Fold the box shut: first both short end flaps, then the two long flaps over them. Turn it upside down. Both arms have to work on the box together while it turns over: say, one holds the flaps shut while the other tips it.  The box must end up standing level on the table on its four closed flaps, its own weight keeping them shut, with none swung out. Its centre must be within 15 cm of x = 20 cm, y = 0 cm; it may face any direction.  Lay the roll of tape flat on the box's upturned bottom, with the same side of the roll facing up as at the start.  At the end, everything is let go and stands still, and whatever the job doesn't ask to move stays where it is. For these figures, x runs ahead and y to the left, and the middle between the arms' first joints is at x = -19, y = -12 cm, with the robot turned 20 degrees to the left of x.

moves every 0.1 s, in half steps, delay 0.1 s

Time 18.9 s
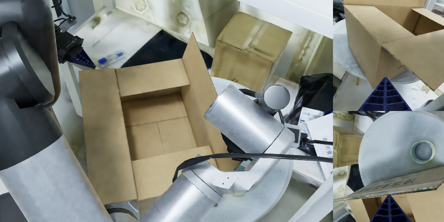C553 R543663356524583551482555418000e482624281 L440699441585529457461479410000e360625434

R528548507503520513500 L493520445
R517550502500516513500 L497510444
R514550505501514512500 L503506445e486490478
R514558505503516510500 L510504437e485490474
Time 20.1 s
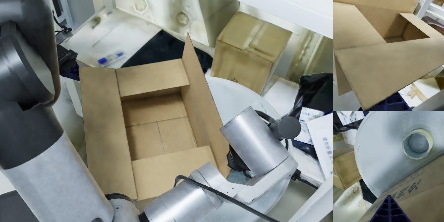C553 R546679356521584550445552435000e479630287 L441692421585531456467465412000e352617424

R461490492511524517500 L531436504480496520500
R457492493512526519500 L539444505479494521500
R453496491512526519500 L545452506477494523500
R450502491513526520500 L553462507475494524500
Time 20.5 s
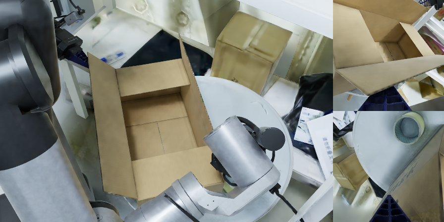C553 R538677354519582553427548451000e471633284 L448680423581537455479446418000e349608434

R448506492513526520500 L559468508476494521500
R451512489511526521500 L563480510476494521500
R453516491511526521500 L564490511477492523500
R457522490511528521500 L564502511478492524500
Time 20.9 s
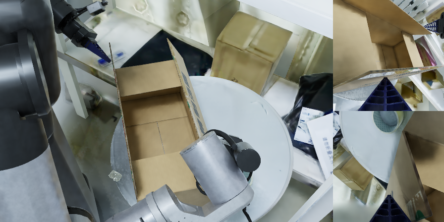C553 R527679352517580557412539471000e460636283 L460675425577542452496428430000e355606452

R460524490511528521500 L562512508478492524500
R467528493511526521500 L559528511480492523500
R469532496513526523500 L554538511478490524500
R476534495511524521500 L544542512480490523500
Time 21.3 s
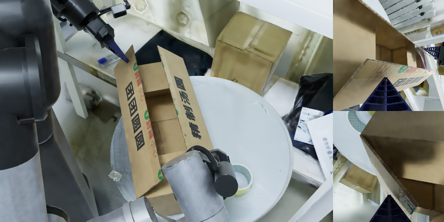C553 R519685351516578561403524495000e448638284 L474680427572548449518417447000e369608468

R482530496509520518500 L532540508483492518500
R488524497507516515500 L523536507487494515500
R493514498503510508500 L512520503494496509500
R496514498503508508500 L507516502495496506500
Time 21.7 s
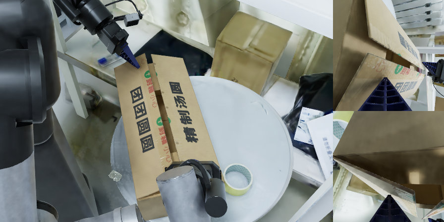C553 R516690350515576563401514507000e443639286 L479686429569550448528415456000e378612471

R496516498503508508500 L504522502493496508500e512516496
R496514498503508508500 L505522504493496508500
R497510500503508508500 L505516504495498506500
R497510500502506506500e500496490 L504514502495498506500
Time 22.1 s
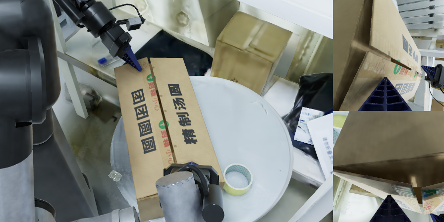C553 R515692350515576564401509512000e442640287 L480690429568551448534415460000e380614471

R497510500502504503500e499494488 L504512502496498505500
R494510499501504504500 L503512500496498505500
R496510501502504506500 L503512500496496505500
R497508500501504504500 L503512500496496505500
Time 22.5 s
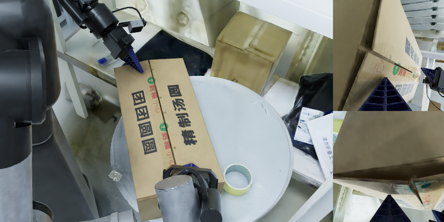C553 R515694350514575564401505516000e441639286 L481692429567552447537415463000e383615472

R498504501 L503506500
hold
hold
hold
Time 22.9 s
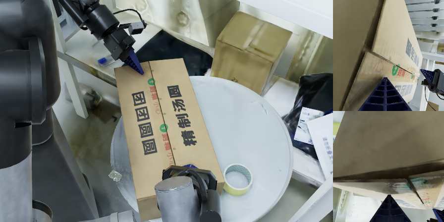C553 R515695350514575564402504517000e441639286 L481693429567553447540415465000e383616472

hold
R502500476503510510500 L498498524492494506500
R504498452505522524500 L497496545486486511500
R504498436503526528500 L498498560485482514500
R504496439502524526500 L494498555485484514500
R503498442502524526500 L494498555484484512500
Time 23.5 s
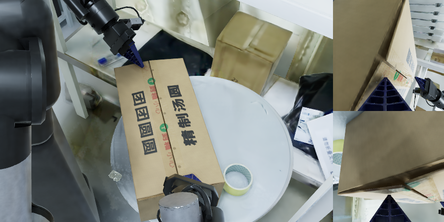C553 R515694339511575565407485534000e442638284 L481692438568553448550416480000e383615472

R503498445503524528500 L495500552484484512500
R501506459502524526500 L496510541485482517500
R502514470501522524500 L500514530483482521500
R499520486501520522500 L502522516481482522500
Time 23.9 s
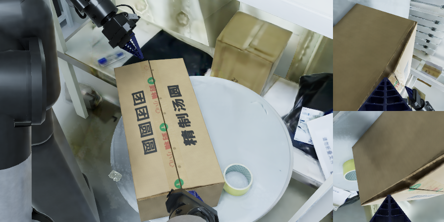C553 R515695331508576564417469547000e442637281 L480693446568554450560420496000e384614473

R497526492500520520500 L503528508481480522500
R494530499499520521500 L504530502480480523500
R496530501499520521500 L504530502480482523500
R497528502500520520500 L506530501480482523500
